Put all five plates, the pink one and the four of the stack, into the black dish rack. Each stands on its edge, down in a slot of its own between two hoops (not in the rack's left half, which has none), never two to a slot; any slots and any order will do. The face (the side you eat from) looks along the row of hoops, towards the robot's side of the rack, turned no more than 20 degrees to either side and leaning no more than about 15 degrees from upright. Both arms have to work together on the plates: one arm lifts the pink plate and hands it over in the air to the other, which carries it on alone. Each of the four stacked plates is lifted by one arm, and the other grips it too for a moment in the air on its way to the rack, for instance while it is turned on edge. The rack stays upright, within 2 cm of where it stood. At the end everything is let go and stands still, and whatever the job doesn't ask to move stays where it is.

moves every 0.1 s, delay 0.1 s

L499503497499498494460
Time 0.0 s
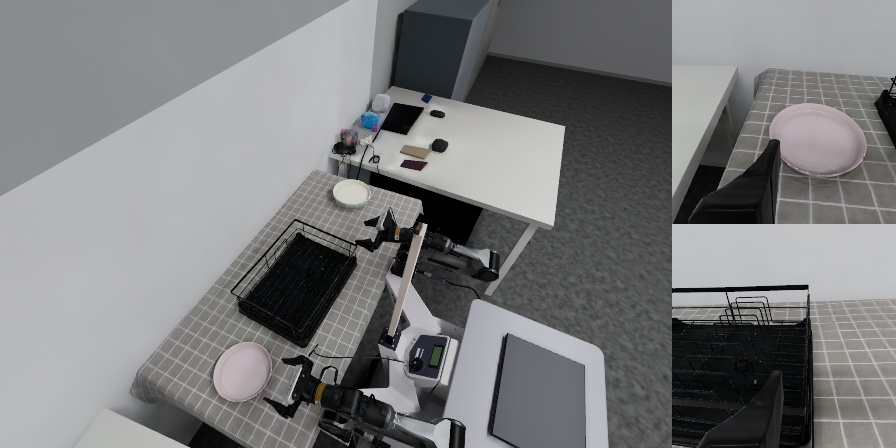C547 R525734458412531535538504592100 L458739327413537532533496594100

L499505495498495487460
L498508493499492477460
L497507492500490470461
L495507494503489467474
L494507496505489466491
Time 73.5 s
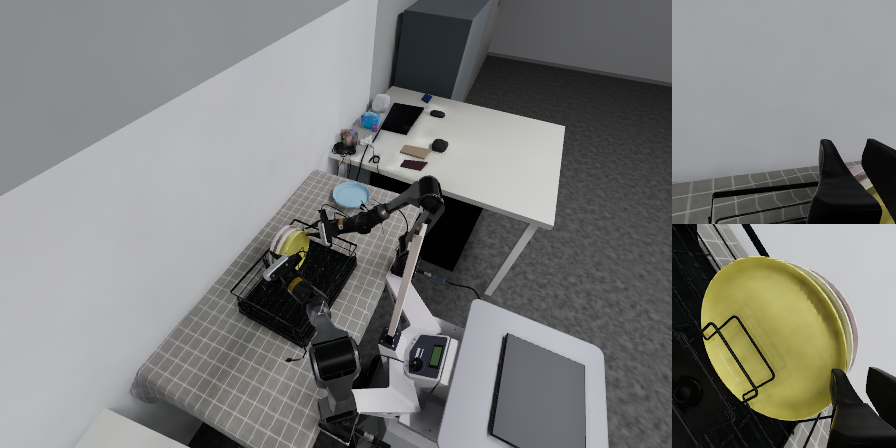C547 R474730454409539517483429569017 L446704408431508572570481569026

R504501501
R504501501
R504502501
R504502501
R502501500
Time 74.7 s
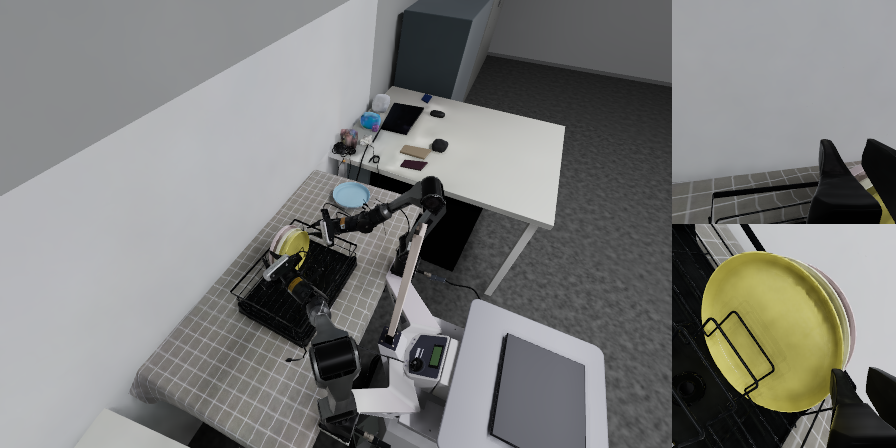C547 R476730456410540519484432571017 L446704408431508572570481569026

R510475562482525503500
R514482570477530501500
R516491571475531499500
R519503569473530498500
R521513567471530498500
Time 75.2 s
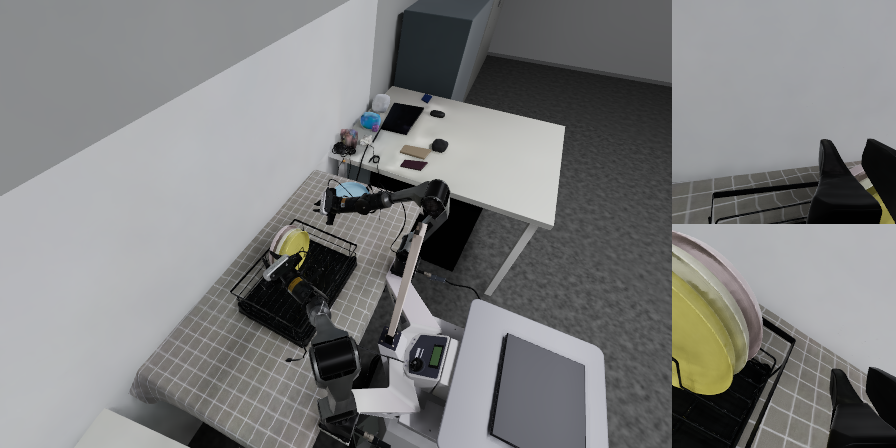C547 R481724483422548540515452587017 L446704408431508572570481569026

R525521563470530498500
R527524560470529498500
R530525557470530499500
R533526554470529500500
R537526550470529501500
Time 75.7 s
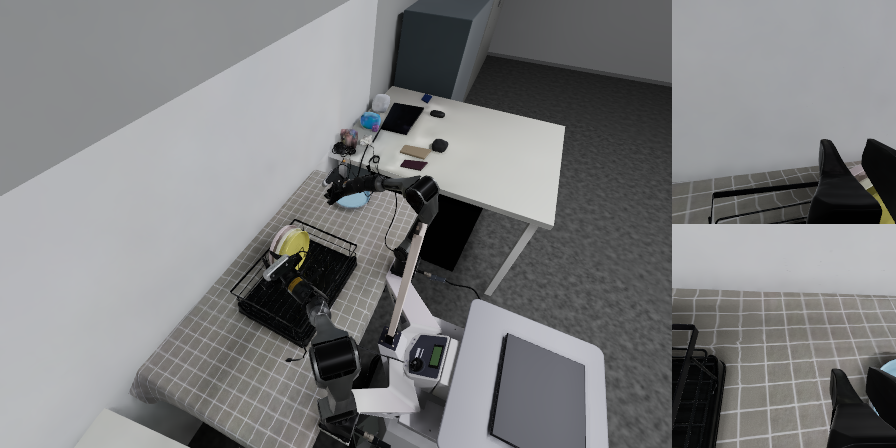C547 R492731510444568547554487583017 L446704408431508572570481569026

R539526547471528502500
R541525543470529504500
R543524540471529506500
R546522536471529507500
R547521533471529508500
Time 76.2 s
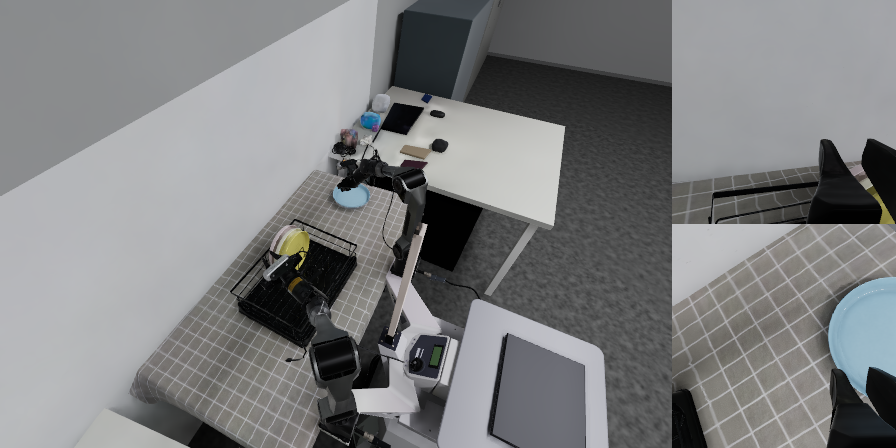C547 R511741530460584536584517552017 L446704408431508572570481569026

R549519529472529510500
R551518526472529511500
R553520522473529511500
R553522519473529511500
R540527512479522506500
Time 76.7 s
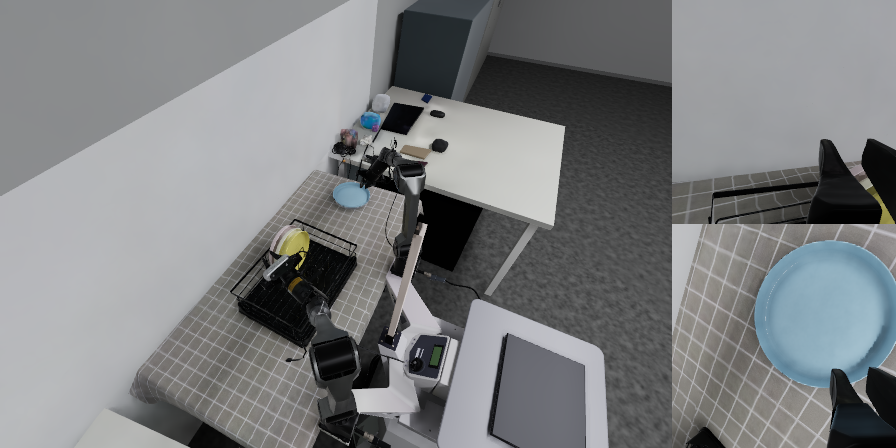C547 R535749543462591519592538501017 L446704408431508572570481569026

R526531507484515501500
R510529503490507498500
R502526501495502496500
R499519501498499496500
R497514501499499497500
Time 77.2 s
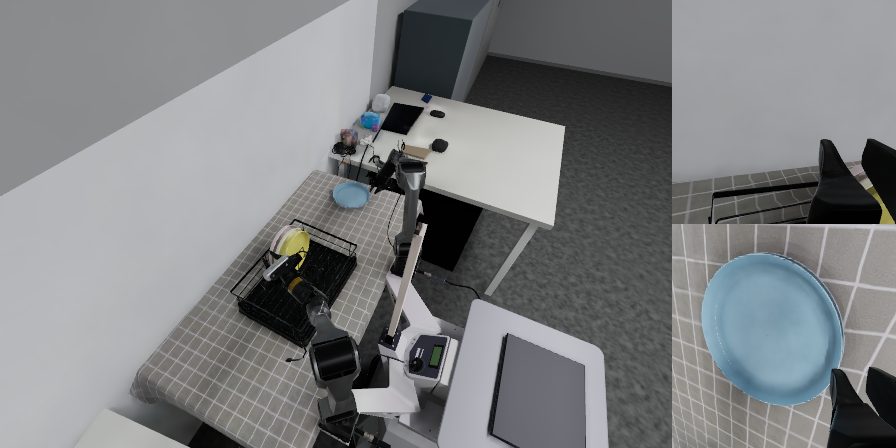C547 R545759546465593510590536476017 L446704408431508572570481569026

R497510501
R497508501
R497506500
R497506500
R497506500
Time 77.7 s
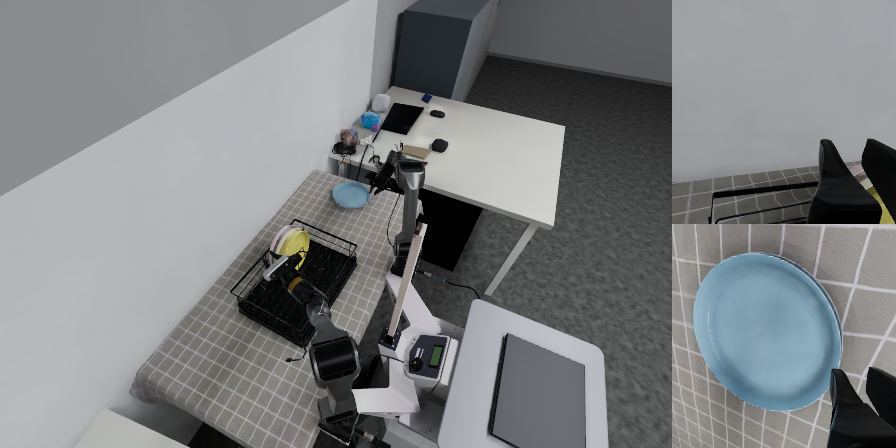C547 R545760546467594509591535476017 L446704408431508572570481569026

R497505500
R498503500
hold
hold
hold
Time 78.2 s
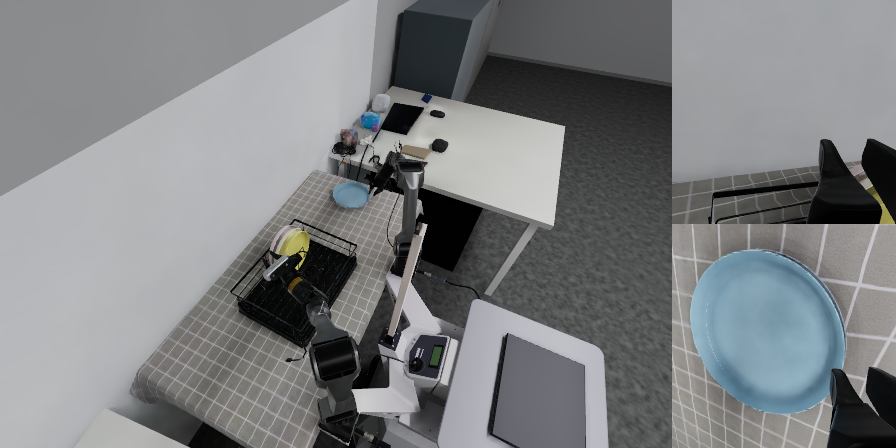C547 R544762546467594509591534476017 L446704408431508572570481569026

hold
R497511502
R493523503500499499500
R493522503
R494516501
R497507501
R498503502
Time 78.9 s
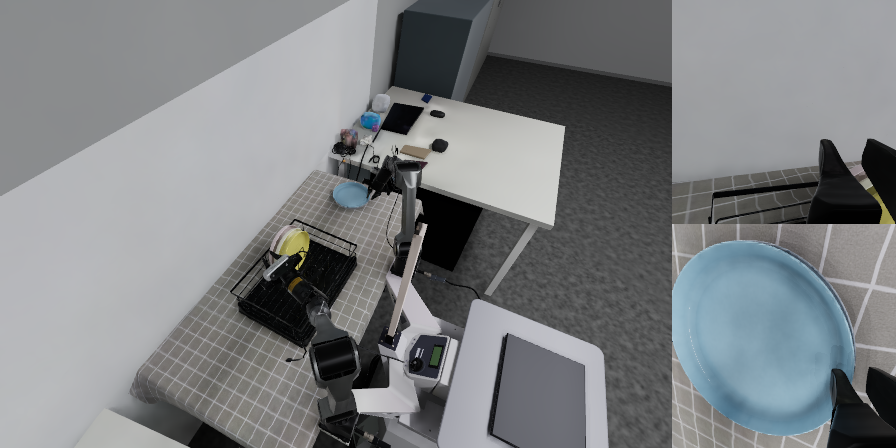C547 R542769546468595508592533478017 L446704408431508572570481569026

R498501501
R498501501
R498500501
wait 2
R498499501
R498499500
hold
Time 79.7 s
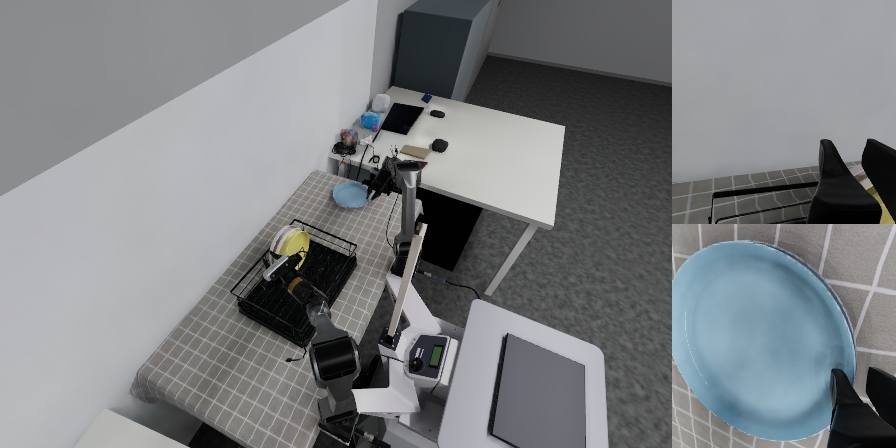C547 R542770547469595508592532478017 L446704408431508572570481569026

hold
hold
hold
hold
R500500500500500500482
R500499500500500500482
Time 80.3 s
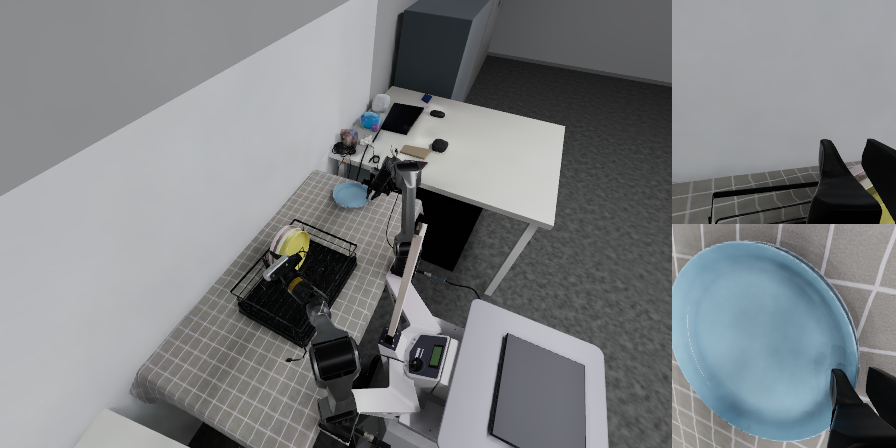C547 R542770547468594508592533477011 L446704408431508572570481569026

R500499500500500500495
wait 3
R500491501501500502497
R500482501501500504497
R499465501502500509497
R499449501504500513497
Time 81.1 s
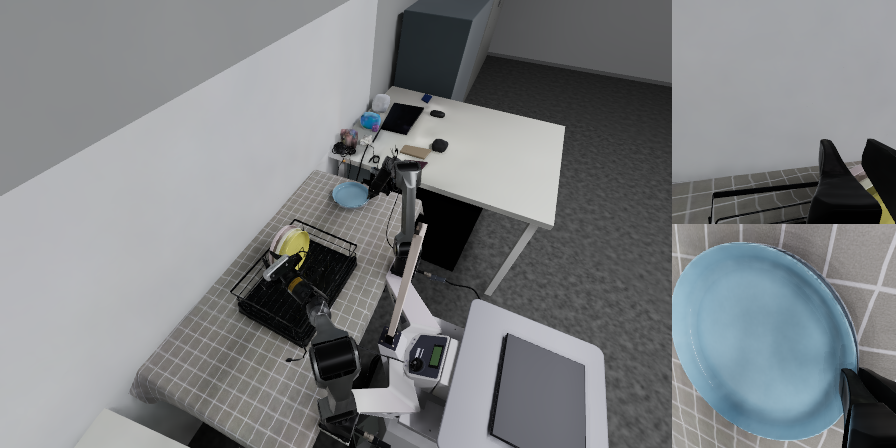C547 R541768547466594508591535477003 L446704408431508572570481569026

R499444502505500514497
R499446502506499513498
R499462503505499509498
R499476503503499505498
R499486502502500502498
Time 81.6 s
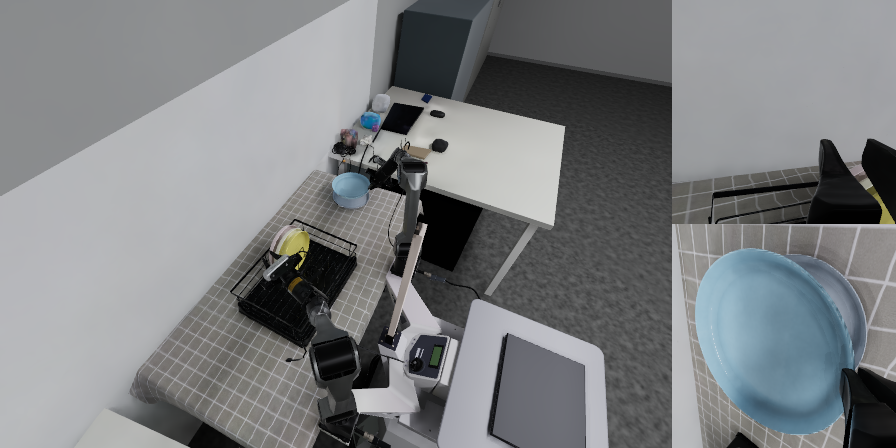C547 R541753547453587512585549479002 L446704408431508572570481569026

R500489502
R500489503
R500489502
R500490502
R501493502
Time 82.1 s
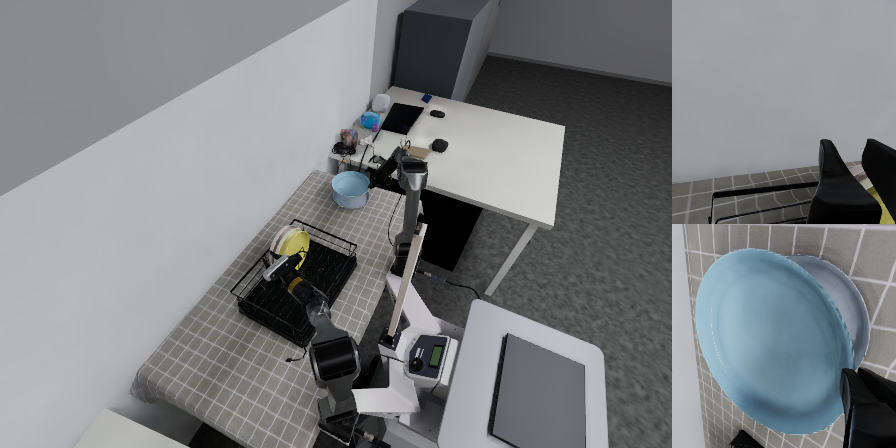C547 R541751547452587512585549480002 L446704408431508572570481569026

R501497502
hold
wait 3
R488493500505494499498
R476485500509489498498
R458471497517480496498
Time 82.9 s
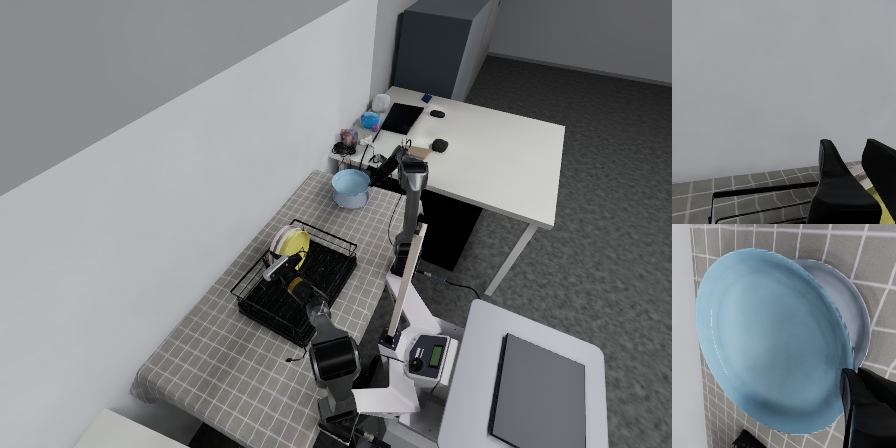C547 R540749547452586514584550481002 L446704408431508572570481569026

R443461494523473494498
R438455490527469494498
R440454488529469494498
R443455484529470495498
R444455481529471495498
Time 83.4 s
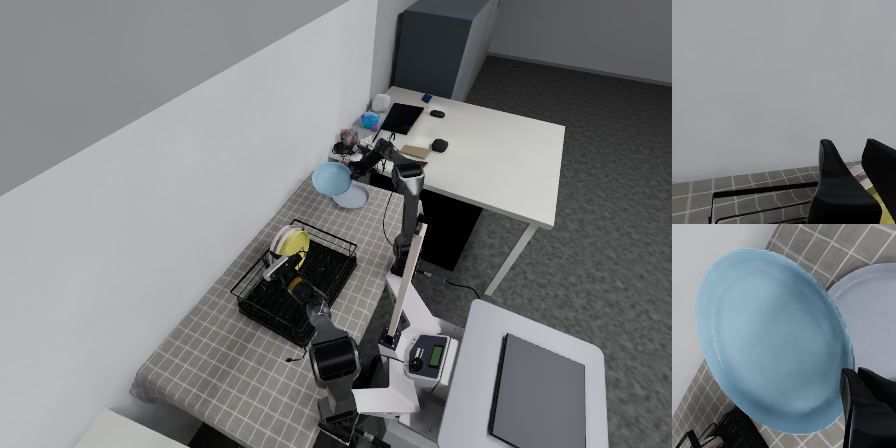C547 R516732541448583520584546529002 L446704408431508572570481569026

R446454477530472496498
R448453474530473497498
R451452470529473498498
R453451468529474499498
R456450464529475500498
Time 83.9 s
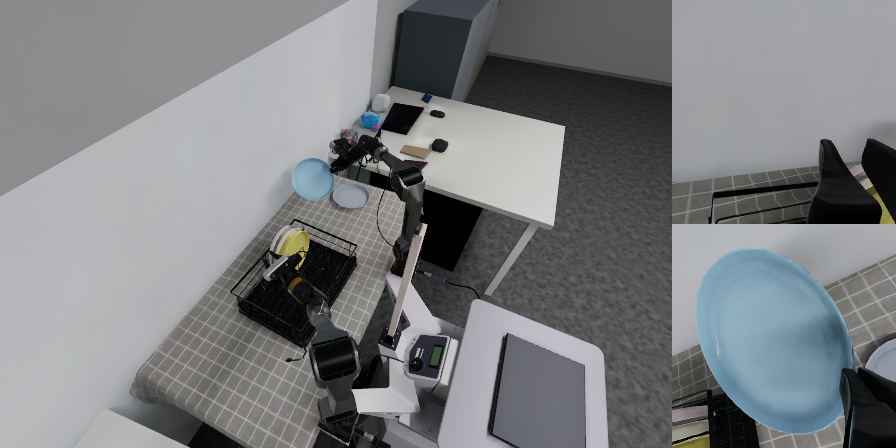C547 R494714528440576526563525573002 L446704408431508572570481569026

R457450461529476502498
R460451457529476503498
R461452454529476503498
R462455451528476504498
R463458448528476504498
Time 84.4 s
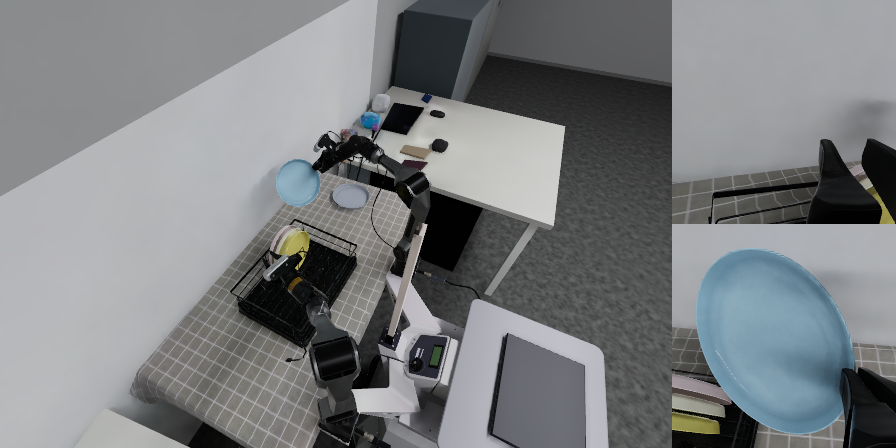C547 R477695507427564525530496595002 L446704408431508572570481569026

R463465445527476504498
R463470442526475504498
R462479440524475504498
R461486438523475504498
R461493437521475503498
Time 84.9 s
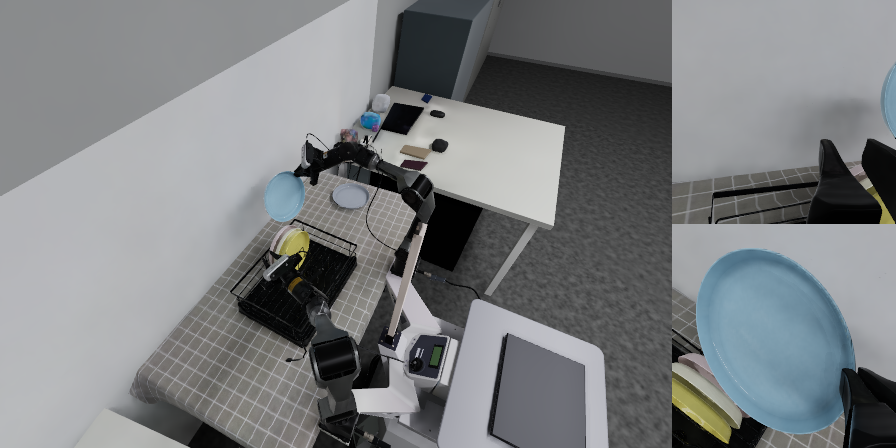C547 R462685480417555513492466594002 L446704408431508572570481569026

R462498436520476503498
R467503443517479503498
R471507450515482502498
R477506463512487502498
R482503474510491503498
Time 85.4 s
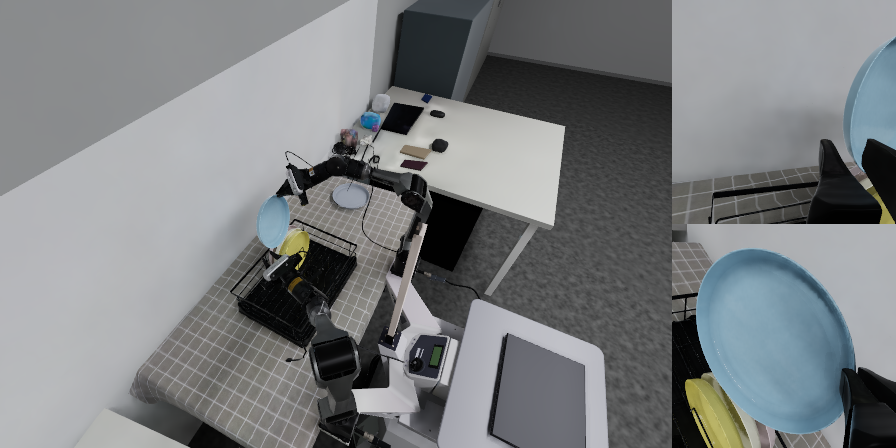C547 R452685452415552494463448577002 L446704408431508572570481569026

R487501489506495503498
R490499498504499503498
R492499502503501503498
R492498502502501503498
R492499504501501503498
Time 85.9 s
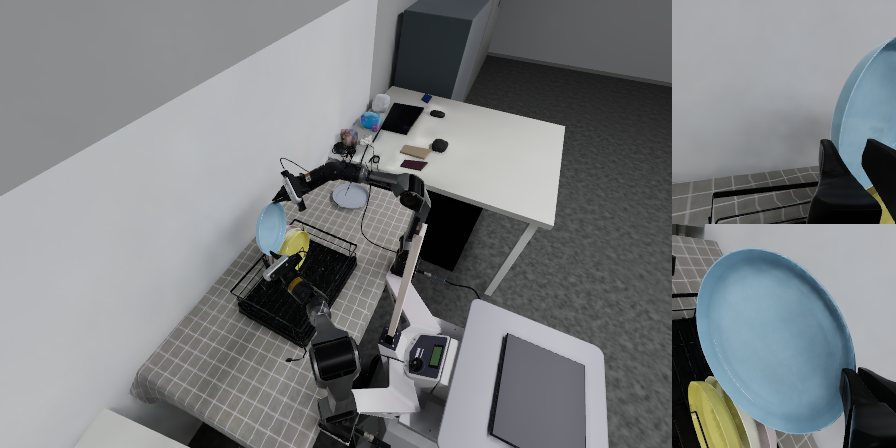C547 R450686447415552491458443571002 L446704408431508572570481569026

R493499504501501503498
R494499502
R496500500
R498500500
hold
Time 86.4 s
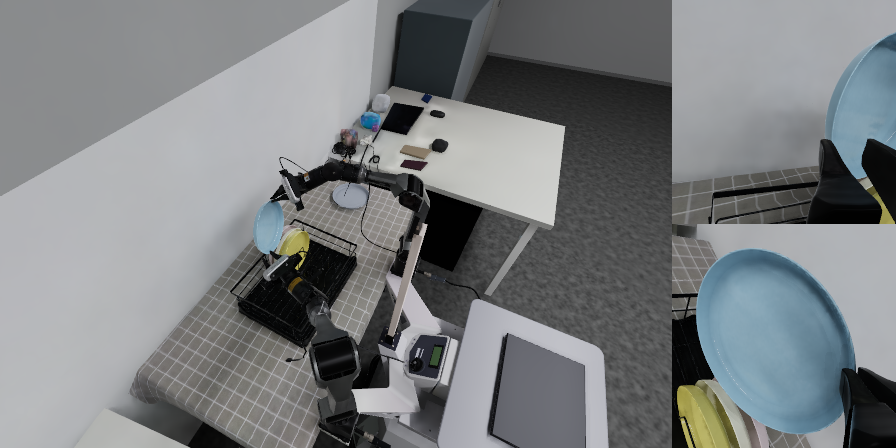C547 R448686449414550493460441570002 L446704408431508572570481569026

hold
hold
hold
L494500506
L489500513
L485500519500499500500
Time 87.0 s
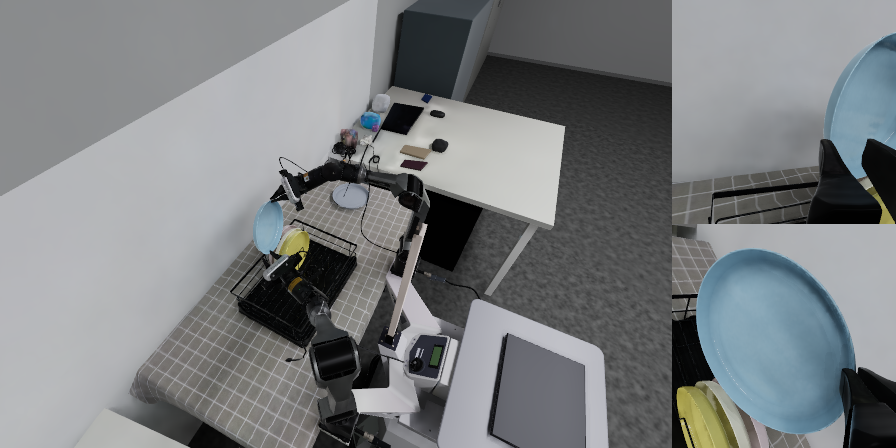C547 R448686448414550492460441570002 L446704408431508572570481569026

L483502522
L486503518
L489504514
L493503510
L494503508
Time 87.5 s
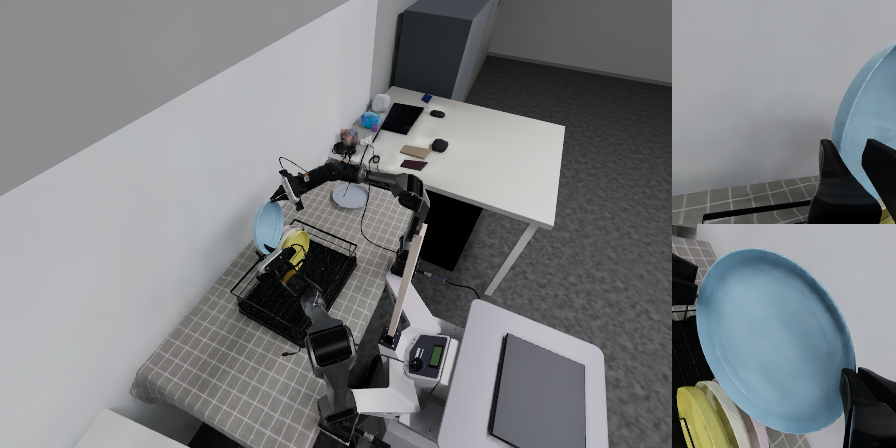C547 R448686448414550492460441570002 L441704414430507571569481570026

L495503506
L496503506
L497504505
L498503505
L498503504
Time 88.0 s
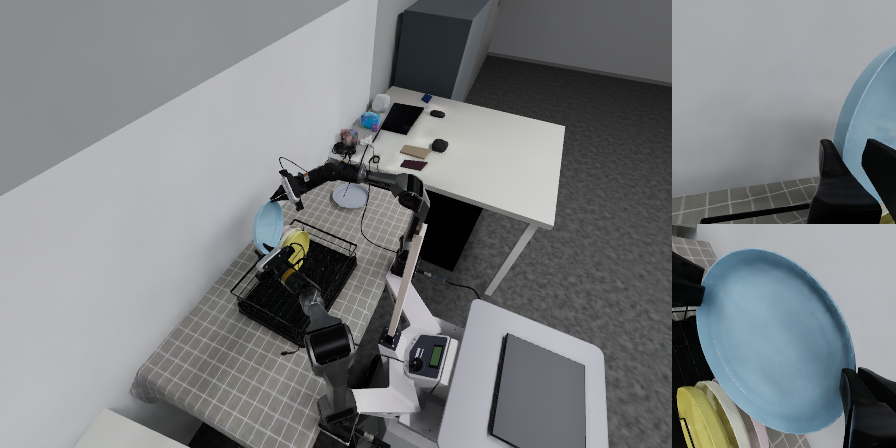C547 R448686448414550492460441570002 L440704415430507571569481570026

L498503504
L498503503499500499475
L499502502499500499475
L500501501500500499489
hold
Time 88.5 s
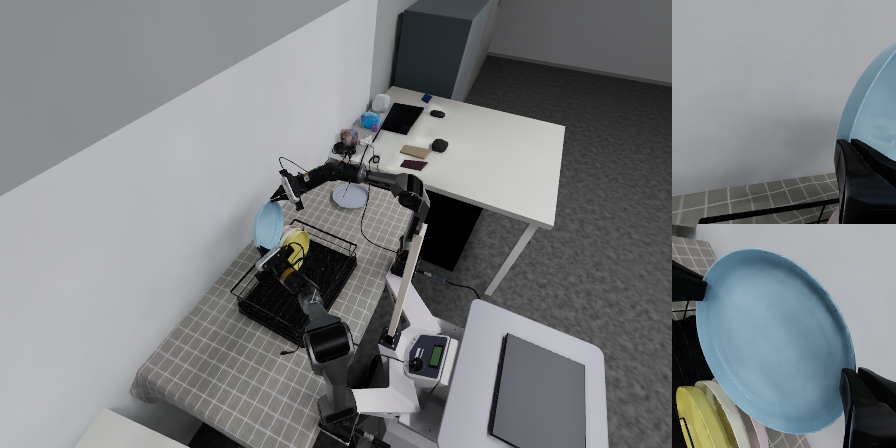C547 R448686449414550493460441570002 L439705416431508571569481570002

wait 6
L499500500500500500525
L499500500500500500525
L500500499500500500516
hold
hold
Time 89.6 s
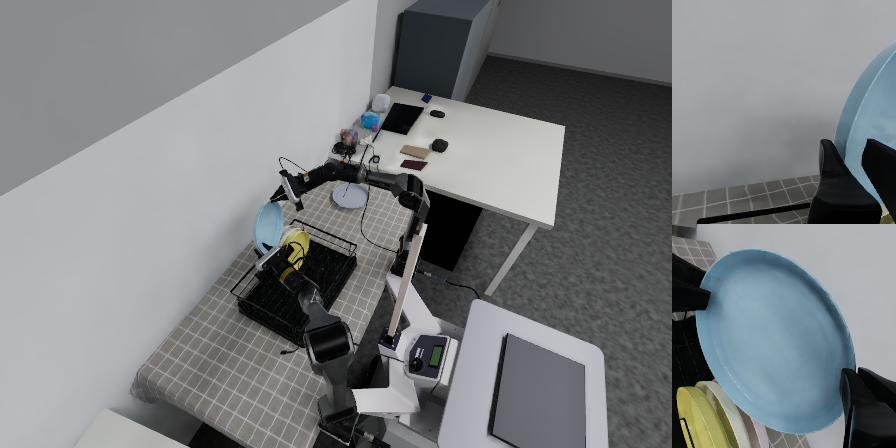C547 R448686448414550492460441570002 L439705416431509572569481569026

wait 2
L505500494
L511500488
L516499481
L520496478
R512499496500501501498 L517494480
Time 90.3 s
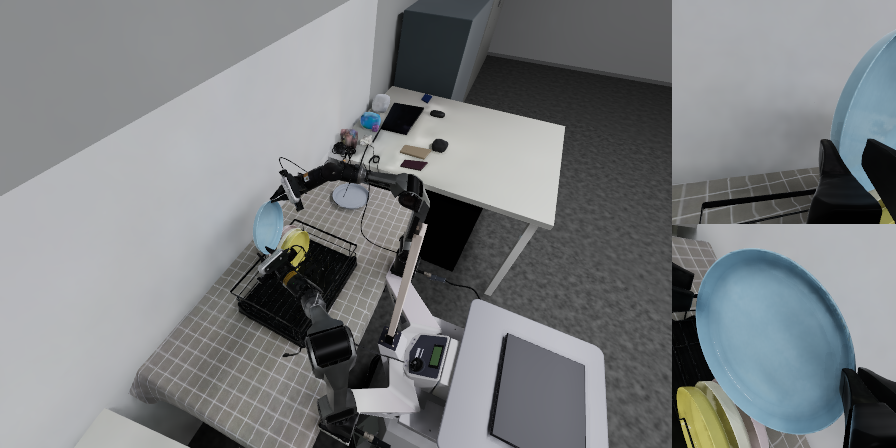C547 R448686448414550492460441570002 L443706413431511572569480569026

R523497492499501502498 L513494483
R534498490498502504498 L508495489
R540495491499503507498 L504495493
R540496493498504508498 L502495496
R538502500498506508498 L501495496
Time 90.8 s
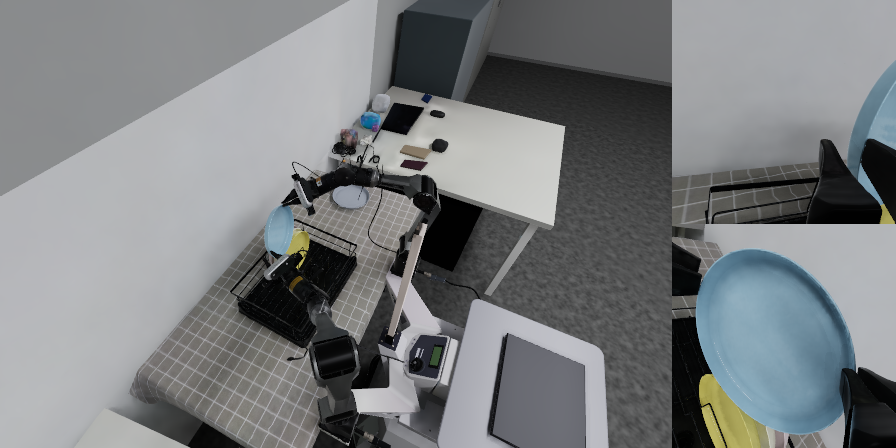C547 R459687446413548493463442572002 L447705409431510572569480569026

R537510505497508508498 L500496496
R531511509497509507498 L500495496
R526515513498510507498 L500496497
R521516515499510507498 L500498499
R518516516500510507498 L501499500
